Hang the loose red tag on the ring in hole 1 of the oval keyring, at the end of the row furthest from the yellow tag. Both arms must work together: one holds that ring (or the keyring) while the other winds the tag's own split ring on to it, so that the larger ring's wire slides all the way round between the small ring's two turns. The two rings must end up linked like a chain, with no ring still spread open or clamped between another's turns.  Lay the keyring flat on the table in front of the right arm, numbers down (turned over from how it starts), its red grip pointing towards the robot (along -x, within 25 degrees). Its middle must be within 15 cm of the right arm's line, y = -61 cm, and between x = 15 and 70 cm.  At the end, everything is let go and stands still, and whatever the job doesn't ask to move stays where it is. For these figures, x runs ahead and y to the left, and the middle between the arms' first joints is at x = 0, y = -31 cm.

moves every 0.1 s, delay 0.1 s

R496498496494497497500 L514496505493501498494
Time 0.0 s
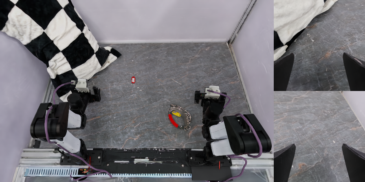C560 R586712375520508598596480482087 L428720384510522597600496491087

R493497493489494493500 L527493510486501495494
R493495493489494493500 L528489512486501495495
R489498494485491491493 L531485515484500494493
R486512492477489489493 L531498511477498494493
R486515491478489490495 L526505507478498495495
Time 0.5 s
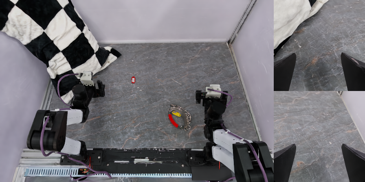C560 R585707373518512598596474486083 L437716388515532594599491488078

R485508490480488490500 L531503507477498496492
R485509489479487489500 L531506507475496497493
R486508491481488490500 L528506507478496498495
R485503490483487490493 L533506508478497499492
R485502489483487490493 L531509506477496500493
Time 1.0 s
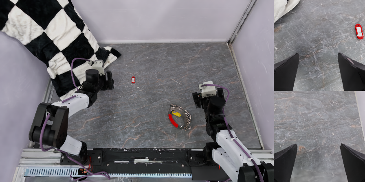C560 R582709370509531594593462503080 L451716394517554583598484489068

R486501490485488491495 L528507506479496501495
R487498490486487491495 L532507507480496502492
R487498489486486490500 L532510505479495504492
R487497490487487491500 L530509506481496504494
R486495491488486491500 L532512506481496506492
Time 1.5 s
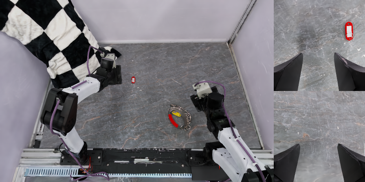C560 R578711366503548588586455522070 L464720399515572567599485494055

R486496490487486491500 L531514504480496507492
R488497490487487492500 L530513506482495508494
R487498490487486492493 L532516505482496509492
R487499489487486492493 L530518502482496511492
R487499489487486492495 L529518503482496512494
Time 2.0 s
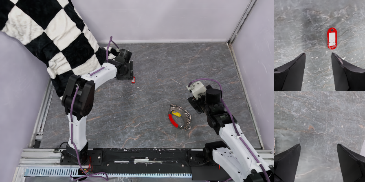C560 R575710363497561579578451540066 L478726405509586551600491497043

R485499488486484491500 L517512498487496510500
R485499487484482490500 L503506490491496508500
R484500485483481489493 L492498486494496506500
R484501484482480489493 L493492494498497503500
R484503482481479489491 L496490499500497502500
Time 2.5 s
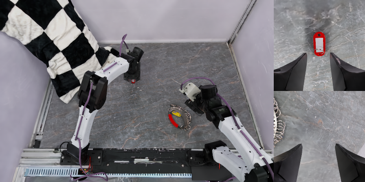C560 R571711359492575566563452561059 L485732405501592538600499499040

R485503481481479490500 L498490501
R485504481481479490494 L499490502
R485504480481479491500 L500491502
R485505480481478491494 L501494501
R486506480480478491495 L501495501
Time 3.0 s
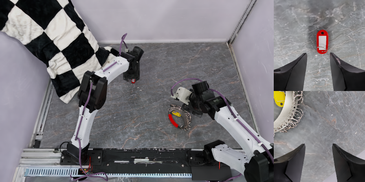C560 R566713353490588546541462583050 L484731405499593538600501502040

R486506479480478491493 L502496501
R485506479480478492500 L502496501
R485506478480479492494 L502497501
R486507478480479493500 L502497501
R486508478480479493494 L502497501
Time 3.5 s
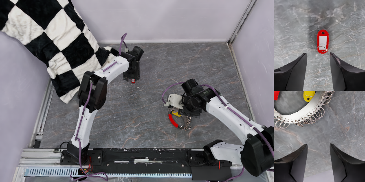C560 R561716348493597523515479597041 L483730405498593538600501502040

R487508477479479493500 L502497501
R487509477479479493493 L502498500
R487509477478479494495 L501498500
R487510476478479494493 L501498500
R488510475477479494500 L500498501
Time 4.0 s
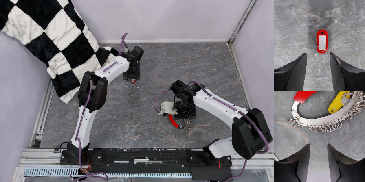C560 R556722343500600500491500600032 L484730405498592538600501502040

R488509475478480495494 L500498501
R490507477479483495500
R492505479481486496500
R496501483486490497500
R497499483487492498495
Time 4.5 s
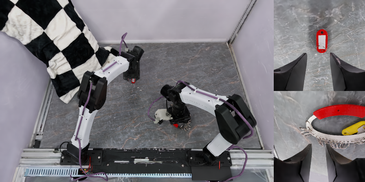C560 R551727338509598481472521594026 L484730405499592539600501502040

R498498483488492498495
R497500483487492498500
R496501482486492497500
R497501482486492497500
R497499484487493497500
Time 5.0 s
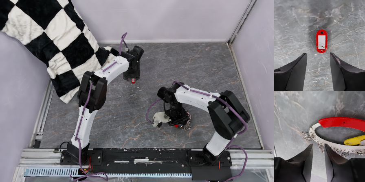C560 R550730336513596474466529589021 L484729405499592539600501502040

R499496485489495498500
R501494487491496498500
R502493487492497499500
R502493487493498499500
R502493487493498499500
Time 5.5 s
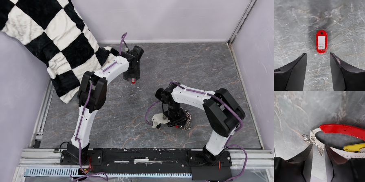C560 R549731335515594471462533587021 L484729405499592539600501502040

R502493489494498498500
R502495491495499498500
R502497494496500498500
R503499496
R502500498
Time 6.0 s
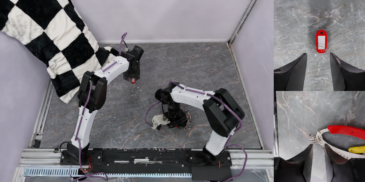C560 R549729332516592466461538584021 L484729405499592539600501502040

hold
hold
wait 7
R500503501496497500500 L502506504500501500495
R500505500491495500500 L503510508500501500495
R500506500489493500500 L504512511
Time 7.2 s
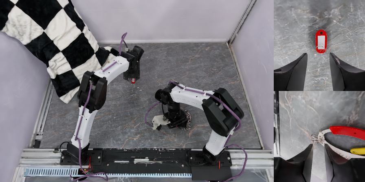C560 R549729332518592464461540583021 L484729405499592539600500501037

R501505498490494500500 L505514513
R503503496492496500500 L505517513
R503502496494497500500 L504519511
R503501496495498500500 L502517509
R503502496496499500500 L501515508
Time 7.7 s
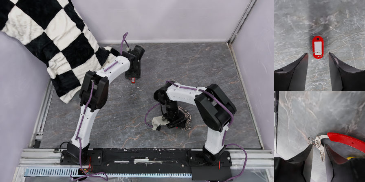C560 R549732332520588457456547576021 L486731407500592540600500500035

R503503495 L501514508
R503502495 L500514508
R504502496 L500516508
R504502496 L500515507
R504502496 L499514507
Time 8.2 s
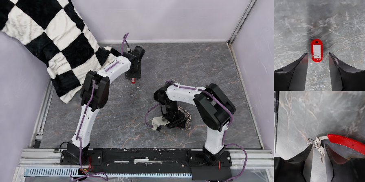C560 R549732332520588456455548575021 L486733408500592540600500500035

R504502496 L499512507
R504502496 L499511506
R504502496 L499511506
R503501496 L499511506
R502500497 L498511505
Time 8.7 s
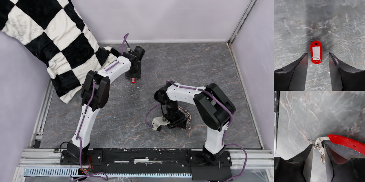C560 R549733331520587455456549575021 L486734409500592540600500500035

L498507502
L499504500
L499504500
L499504500
L499504499
L499504498
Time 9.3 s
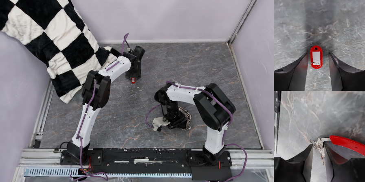C560 R550733331521587455456550575021 L486735410500592540600500500035

L499504498
L498504498
L499504498
L499503498
L498503498
R500500500500500500488 L497502498499500501491
R500500500500500500488 L496501499499500501491
R500500500500500500483 L496501498499500501480
R499501501501500500491 L495501497498500501486
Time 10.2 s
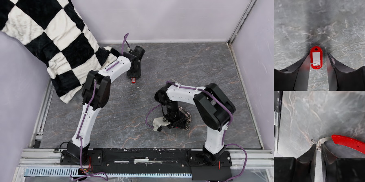C560 R550733330521586454456551574007 L487735411501592540600499500026

R498502502 L495501497498500502490
R497502504 L494501497498500502493
R497502504 L494501497498500502493
R497502504 L495501497498500502493
R497502503 L495501497
R498502504 L495501497
R498502504 L495501497
R498502504 L495501497
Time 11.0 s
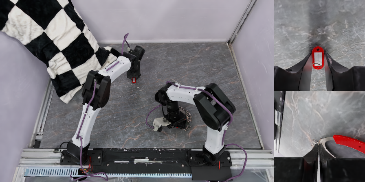C560 R550732330522586453456552574002 L486735411501592540600499500020

R498502503 L497501497
R498502503 L498501497
R498502503 L499500497
R498502503
R498502503
R498502503
R499501502
R499501502
R499501502
R499501502
R499501502
R499501502
R499501502
R499501502
R499501502
R499501502
R499494503 L498494497
R499486505 L497488495
R498479507501501501499 L493486487498492500490
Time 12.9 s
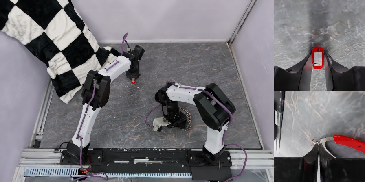C560 R550732330521586453457551574002 L485735410500592539600500500021

R498472508 L490485481497484498490
R500466506504508501499 L488486475497477496504
R506461500504515500499 L487486472499473495500
R509458497505521500499 L488486472501471494500
R508458496505524501499 L489485474502469494490
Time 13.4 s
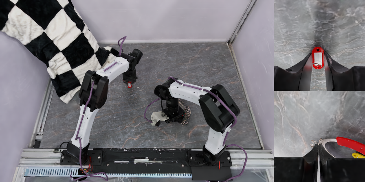C560 R546728337512592463458538582002 L478735400489594531598506518020

R507460495504526501499 L491485476504469494490
R505462493503527502499 L493485478506468494504
R503463493503527503499 L492485478507468494500
R502463493503528505499 L492485478508468495500
R500464494502528506499 L493485480510468495500
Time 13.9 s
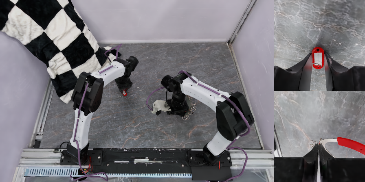C560 R547718342497597477480522596002 L470735387476595521586510551020

R499464494502528507499 L493485480511468496500
R494464493501528508499 L494485480512468497500
R491464491501527510499 L495485480513468497500
R487463489500527512499 L498486485514471497490
R485462489499528513499 L499488489514474497504
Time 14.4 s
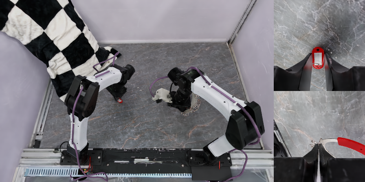C560 R545708345482598491508510599002 L462735373464592513562513577020

R483462490498528514499 L504491499514481496500
R481462491497527515499 L508495504512488494500
R481463490497526517499 L510497509511493494490
R481462490496526518499 L512501510509496494490
R480461491496525519499 L512501511508497494504
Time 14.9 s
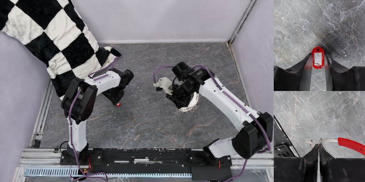C560 R538698346465594505535508593002 L459735369460591512548510587020

R479460493495525520499 L512500511508498494500
R477460494495524521499 L512500511508498494514
R476461494494523522499 L512500511508498494510
R472461495494522523499 L512500511508498494508
R468462497495521524499 L514501514509498493500
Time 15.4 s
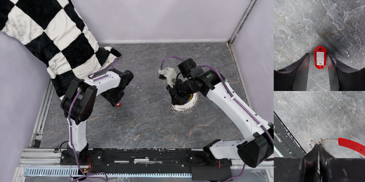C560 R531687347449584518557518580002 L459735368459590511547511587031

R463463498494520525499 L514501514509498493500
R460465498494518526499 L513501514508498494500
R458469497492516527499 L513501514508499494500
R459472497491515527499 L513501514508499494500
R470479496492510520499 L513501514507499494500
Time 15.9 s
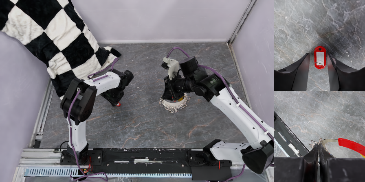C560 R521678349435570530567533567002 L459735368459590512547510588030

R472478496492508520499 L513501514507499494500
R474478496493507519499 L513501514507499494500
R475479495493506519499 L513501514507499494500
R480482493494503514499 L513501514507499494500
R483482494495502513499 L513501514507499494500
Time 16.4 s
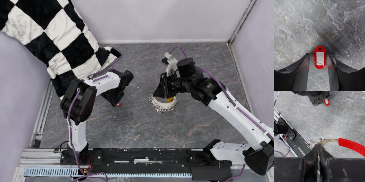C560 R511673351426556536566552554002 L459735368459590512547510588030

R485483494495501512499 L513501514507499494500
R486486493495501511499 L513501514507499494500
R486487491495500510499 L513501514507499494500
R487487491495500510499 L513501514507499494500
R487487491495500510499 L513501513507499494500
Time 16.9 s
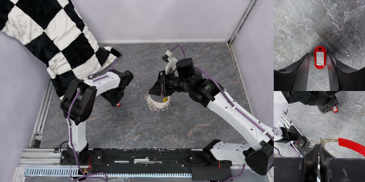C560 R506670352422549538562561549002 L459735368459590512547509588030

R488487492495500510499 L513501513507499494500
R491488492496499508499 L513501513507499494500
R493489491497498506499 L513501514506499494500
R495491491498497504499 L513501514506499494500
R496493490498497503499 L513501514506499494500
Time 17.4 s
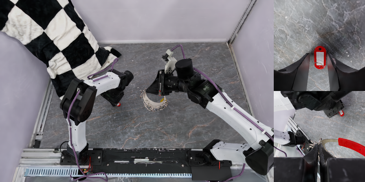C560 R504668352420545539559566546002 L459735368459590512546509588030

R497494490498497502499 L513500514506499494500
R497494489498497502499 L513501514506499494500
R498495490498497502499 L513501514506499494500
R500496493498498501499 L513501514506499494500
R501498496 L513501514506499494500
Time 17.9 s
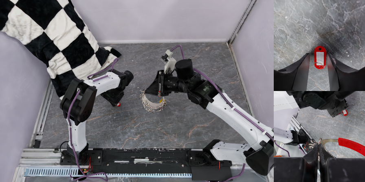C560 R503667351418543537557568547002 L459735368459590512546509588030

L513501514506499494500
L513500514506499494500
L513501514506499494500
L513500514506499494500
L513501513506499494500
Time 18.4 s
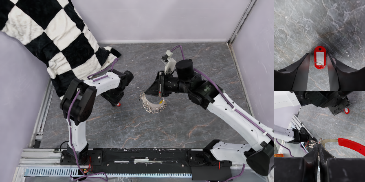C560 R503667350417544536556568546002 L459735368459590512546509588030

R500498502 L513501513506499494500
R499497502 L513501513506499494500
R499497502 L513500513506500494500
R499498502 L513501513506500494500
L513500513506500494500
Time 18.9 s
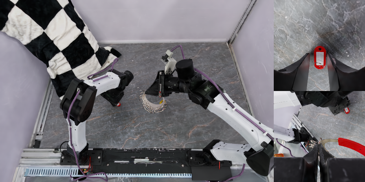C560 R503666349417544536556568546002 L459735368459590512546509588030

L513500513506500494500
L513501513506500494500
L513489513506500494500
L513478513506500494500
L513476513501507494500
L514473513496514493500
L512476509490520493500
L508483502485524494500
L503490498482526495500
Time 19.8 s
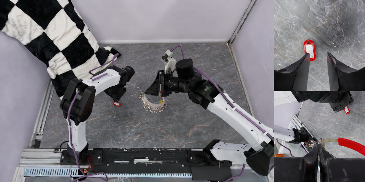C560 R503666350417544536556568546002 L463730372465592516555506583030

L502494496481527495500
L503494496482529494500
L505492497483529493500
L505491498484529492495
L505491498484529492495
